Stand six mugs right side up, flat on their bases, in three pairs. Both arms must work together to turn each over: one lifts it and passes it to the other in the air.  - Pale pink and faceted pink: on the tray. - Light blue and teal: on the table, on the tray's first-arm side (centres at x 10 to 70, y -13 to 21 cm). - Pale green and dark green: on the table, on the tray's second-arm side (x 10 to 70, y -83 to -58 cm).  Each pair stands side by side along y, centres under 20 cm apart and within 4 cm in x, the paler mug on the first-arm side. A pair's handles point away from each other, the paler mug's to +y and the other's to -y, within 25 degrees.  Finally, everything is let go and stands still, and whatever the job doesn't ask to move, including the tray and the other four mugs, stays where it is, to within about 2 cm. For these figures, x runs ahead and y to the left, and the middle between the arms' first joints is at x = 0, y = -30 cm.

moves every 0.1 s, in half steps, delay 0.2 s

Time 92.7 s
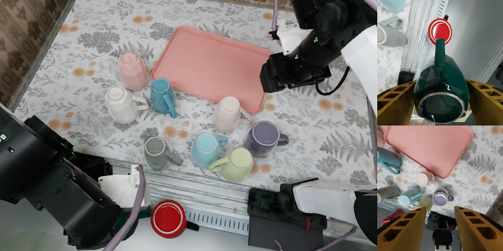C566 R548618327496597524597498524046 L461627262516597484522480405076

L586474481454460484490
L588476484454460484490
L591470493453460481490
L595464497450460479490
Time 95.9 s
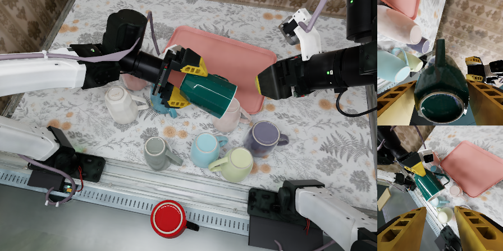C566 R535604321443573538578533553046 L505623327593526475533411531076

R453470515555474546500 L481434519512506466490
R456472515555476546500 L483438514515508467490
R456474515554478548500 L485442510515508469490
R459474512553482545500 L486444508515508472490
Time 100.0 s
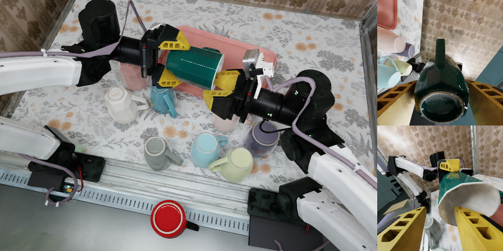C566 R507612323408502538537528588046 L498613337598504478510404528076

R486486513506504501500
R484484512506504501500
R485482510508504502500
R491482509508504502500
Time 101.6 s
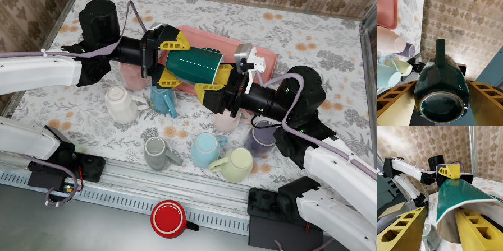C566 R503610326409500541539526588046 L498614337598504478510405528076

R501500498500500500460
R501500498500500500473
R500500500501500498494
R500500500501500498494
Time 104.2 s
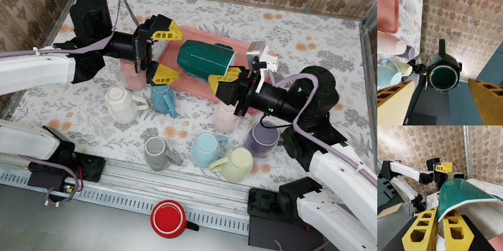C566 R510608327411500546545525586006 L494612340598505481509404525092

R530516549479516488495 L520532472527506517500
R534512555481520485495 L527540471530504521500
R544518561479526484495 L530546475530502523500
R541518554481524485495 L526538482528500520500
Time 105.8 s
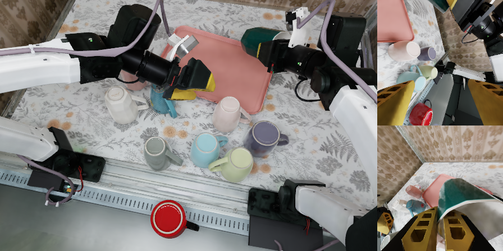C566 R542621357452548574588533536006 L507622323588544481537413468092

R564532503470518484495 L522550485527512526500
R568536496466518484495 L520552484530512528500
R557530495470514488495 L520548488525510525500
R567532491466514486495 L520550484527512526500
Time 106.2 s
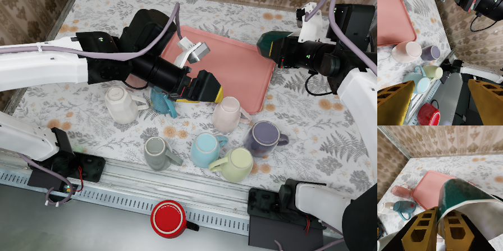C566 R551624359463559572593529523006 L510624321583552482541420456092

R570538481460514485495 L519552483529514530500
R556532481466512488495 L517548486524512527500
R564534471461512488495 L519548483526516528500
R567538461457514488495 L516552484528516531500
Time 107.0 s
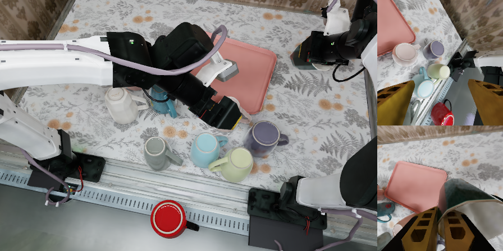C566 R574630360488582556599516498006 L518629313570570486544442431092

R554532438453510495495 L511552481524518531500
R555532428446508495495 L508554481525520534500
R544528433451506498495 L508550486522518530500
R548530421446508498495 L506552481523520533500
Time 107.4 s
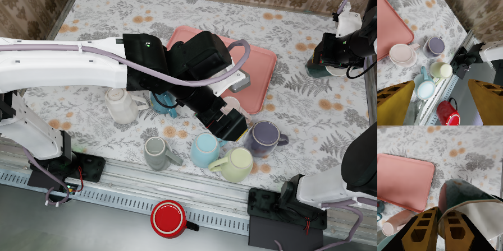C566 R584633356496590544599509490006 L521631310562577488542454422092

R546528407441508500495 L503556479526524537500
R533524415449506502495 L502552483520520534500
R533532411446506503495 L503554479521522537500
R529538402444504506495 L500556479524524540500
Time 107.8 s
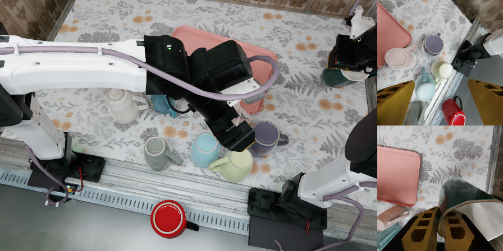C566 R594634351502596530599503485006 L524632306554584490537466413092

R522554410446504507495 L505556473524530543500
R516568417452504508495 L503560470525534546500
R498574428460502510495 L496562470526534548500
R488580434466500511495 L489562474525534550500
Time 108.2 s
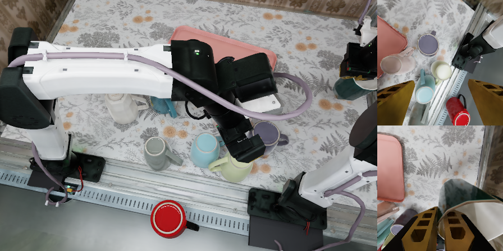C566 R601638345505599516598498481005 L529632302544589492528478407092

R485566444471502511495 L480558482520526543500
R488560455475502509495 L475560487518522542500
R490554460477502508495 L473562492516520541500
R489552458477502508495 L481558494514518537500
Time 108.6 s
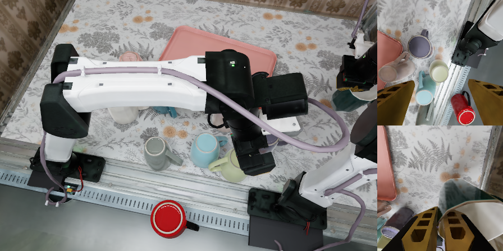C566 R601645342504599509598497482005 L532634297533594495516489402092

R485552456476502510495 L478566495511514534500
R485550456476502510495 L474568497509508530500
R485548456476502510495 L473566499506506526500
R485548453476502510495 L478568499505506523500
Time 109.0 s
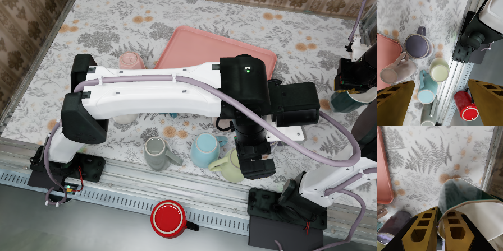C566 R602648342505599510598497482005 L533635296526596497510494401092

R483548452476502510495 L478572499505504523500
R483548452476502510495 L480574498505504523500
R483542452476502510495 L485564499506504519500
R485536453476502510495 L489558499505504516500
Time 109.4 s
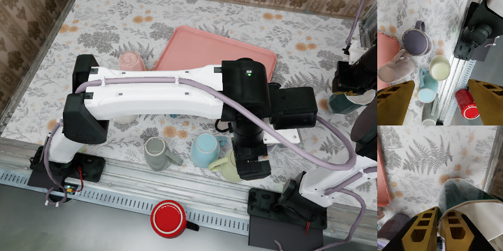C566 R602651342505599510598497482005 L532637296523597497509495401092

R483532452476502510495 L489556499505504516500
R484532450475502512495 L490552497506504515500
R482532449475502512495 L492550498506502515500
R482532449475504512495 L491550500506502515500
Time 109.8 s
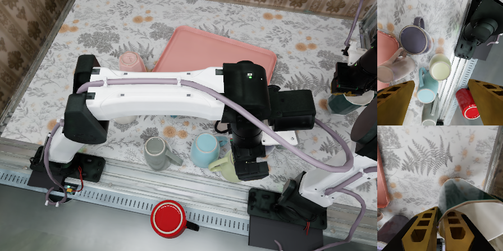C566 R602652343506599511598496482005 L531639296521598497509495401092

R481528451475504512495 L492544498504502514500
R484516462482502508495 L493538501503502511500
R487504470485502506495 L497524501502502508500
R488500475490502506495 L499508502
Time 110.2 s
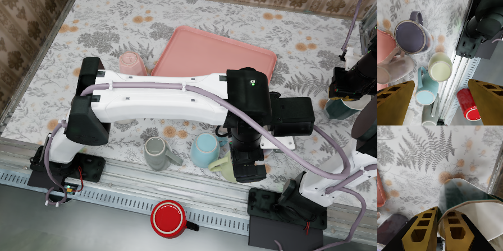C566 R602656340504600506598498482005 L530643296517599498508497400092

R492498482493502505495
R495498488 L500492500
R497498494 L500490500
R496498498 L501490498
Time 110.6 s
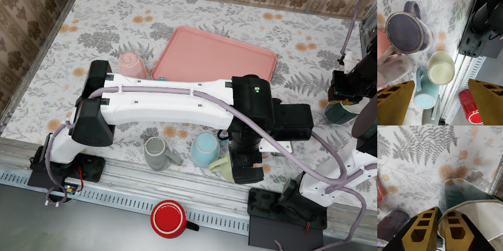C566 R601656337502600501598499482005 L529647296514599499508498400092

L501490498
L501490498
L500492500
L498496499
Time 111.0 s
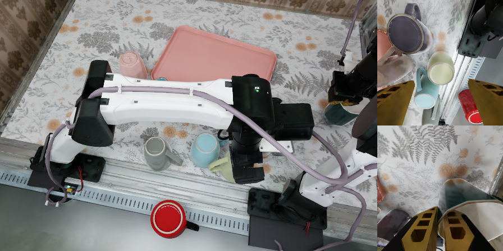C566 R601656337501600501598499481005 L530646296514599499507498400092

L498496499
L497496501
L498496499
hold
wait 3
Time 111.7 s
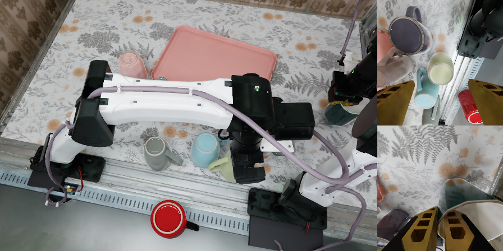C566 R601656337501600500598499481005 L530646296515599499507498400092

hold
R503500504
R503500504
R502500505
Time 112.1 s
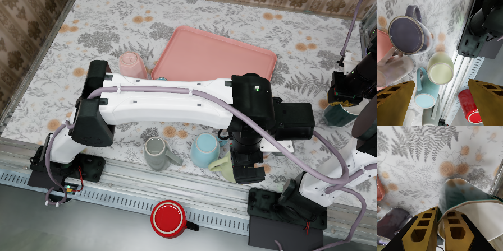C566 R600656336501600499598499481005 L530646296515599499507498400092

R503500504
R503500504501500498540 L501518503
R503500504501500498540 L501536503
R503500504501500498529 L501556503
R502500505 L504562502
R502484505 L512550502499500490500
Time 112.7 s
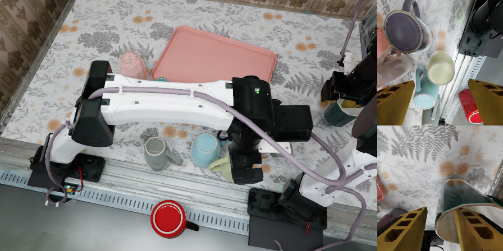C566 R600656336501600499598499481043 L529647296513599499507498400092

R502466505 L519538503499500486500
R501448503 L520528502500500484500
R496444495 L520514502500500484500
R492454489 L519502503500500484500
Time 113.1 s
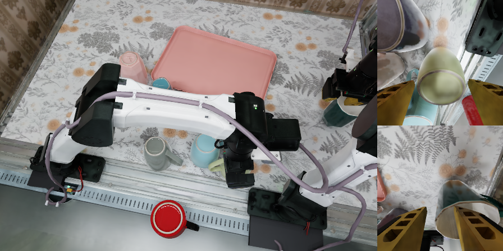C566 R601653338502600501598499481045 L527660296508600499507499400092

R492458486 L517496502499500486500
R492462486 L512494502500500488500
R492462489 L510492503500500488500
R492468489 L507494504499500490500
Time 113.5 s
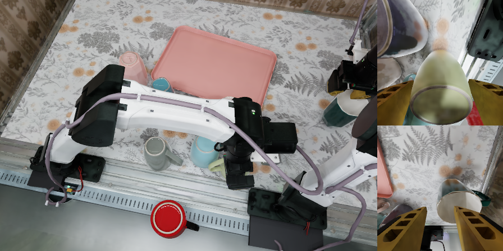C566 R601647338502600501598499481045 L528663296510599499507499400092

R492472489 L505494503500500491500
R494474490 L505492503500500491500
R495474493 L505492503500500491500
R495474493 L504494505500500491500
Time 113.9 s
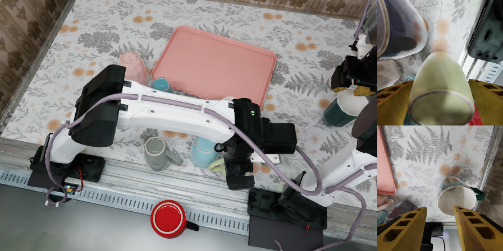C566 R601643338501600500598499481045 L529664296511599499507498400092

R495478493 L505492503500500491500
R495486493 L505490503500500491500
R495492493 L505488503500500491500
R495494493 L504488505500500491500
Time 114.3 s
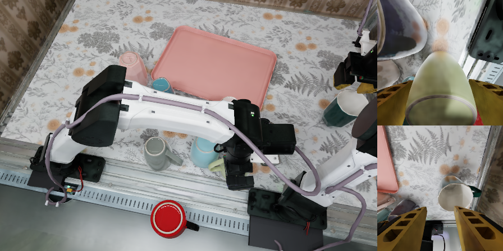C566 R601640338501600500598499481045 L528665296511599499507498400092

R496494495 L504488505500500491500
R496494495 L505488503499500493500
R497494496 L507488504499500493500
R496494498 L505494503
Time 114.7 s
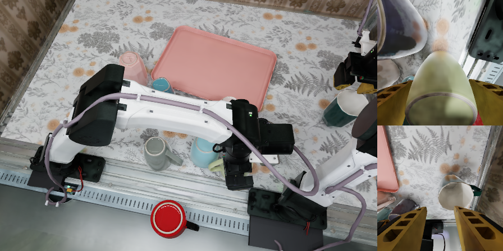C566 R601640337501600500598499481045 L528665296512599499507498400092

R498494499
R500494500 L499504502
R500494500 L497504501
R500494500
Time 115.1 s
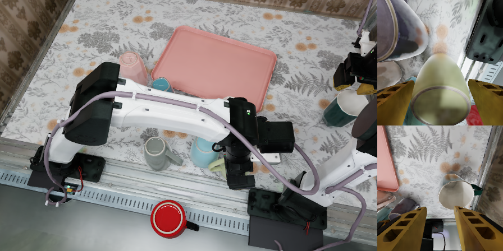C566 R601639337500600499598499481045 L529663296516599499507498400092

hold
hold
hold
hold
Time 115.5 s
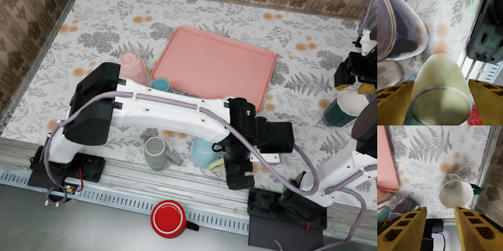C566 R601639337501600500598499481045 L529663296516599499507498400093

hold
L500500500499500502460
L500500500499500502460
L500500500499500502460
L500500500500500500460
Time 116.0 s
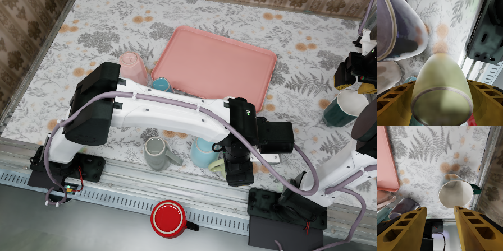C566 R601639337501600500598499481045 L529663296516599499507498400076

L500500500500500500460
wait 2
L500480500
L500458500
L503428499
L506402501
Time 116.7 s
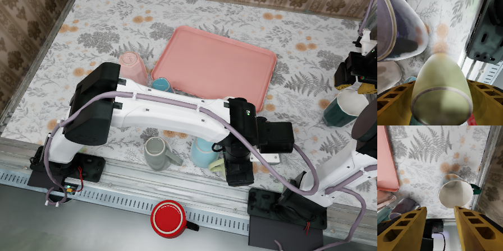C566 R601639337501600500598499481045 L529663296515599499507498400076

L504392502
L494396503498496499490
L484412505
R484500500503500506500 L475420512496488500490
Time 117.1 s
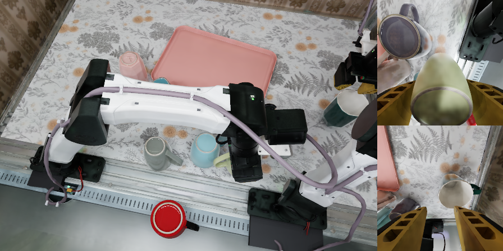C566 R601639337501600500598499481045 L532649296519598499507498400076

R469500499507498513500 L472426519491480495490
R462498498507498515500 L472440521489478494490
R437496495510498528500 L470430527485470482490
R415500492513498539500 L470422529481464469490
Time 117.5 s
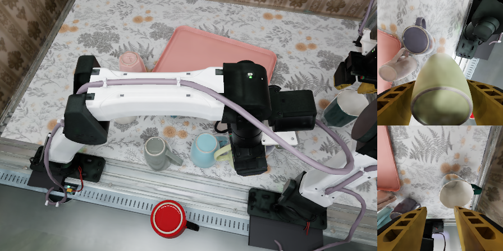C566 R600638337500600501598500481045 L530638297520598499509497400076

R394500490514496549500 L470426529477460462490
R383496489515496552500 L489430528476460457490
R404494493513498543500 L515446519479468459490
R403490495515498544500 L521454516478470461490
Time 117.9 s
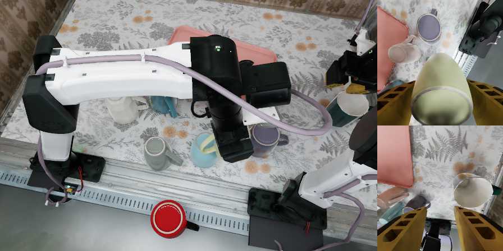C566 R591636336487599509597515483045 L520631303525597497524490403076

R400488495514500549500 L520456518475470459490
R413492493511500542500 L517458514477474462490
R409486496512500545500 L514446521477472458490
R403482495514500549500 L517438523475470454490
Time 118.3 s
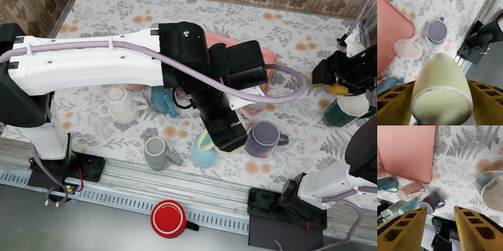C566 R580634336472595515594530486045 L518629306535594494534481408076

R416486495511500542500 L519444515477476458490
R411478497515498544500 L519442519475474459490
R407472499517500548500 L518442521472474455490
R421480498515500543500 L519448515475478459490
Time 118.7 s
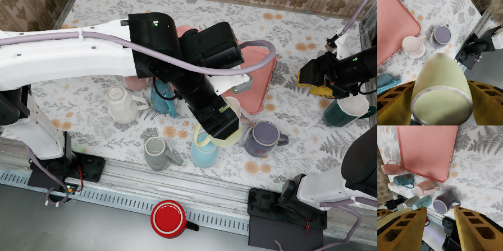C566 R567631334455587521587548489045 L514626310546588491545468417076

R419472502519500545500 L516444520473478458490
R417466507522500548500 L519438519471476452490
R429474509518500542500 L522444514476482457490
R425466507521500546500 L516440520472480455490
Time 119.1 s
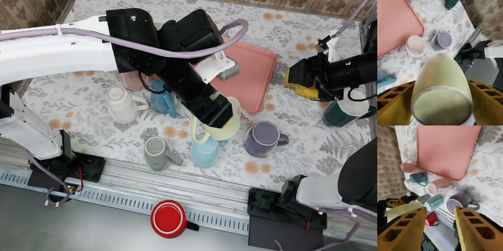C566 R557628332441577525578563492045 L511625314555582488551455427076

R421460507523500549500 L520436522470480451490
R435468506521500541500 L521440516474486456490
R431458506523500545500 L518438521472484455490
R428452506523500549500 L518434521470484451490
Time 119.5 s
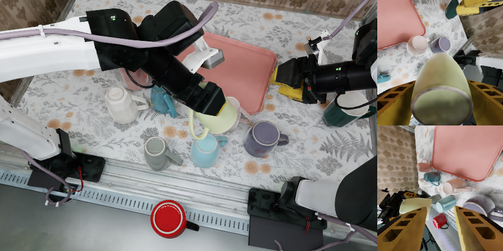C566 R548624331430565529567574496045 L509624317564576486554443438076

R419448502525498555500 L511436526463482448490
R419442502527498556500 L506432531461482447490
R433440507526498553500 L509428530460484444490
R442440507524496547500 L509426525460488444490
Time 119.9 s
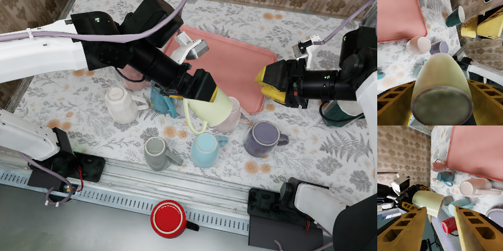C566 R535619328419547535551586503045 L505624322574566484555428457076

R451440510524496543500 L507428524460490444490
R455442507524494540500 L504426525460492444490
R457442504525494538500 L503426524461494442490
R456438501526494537500 L500426525463496443490
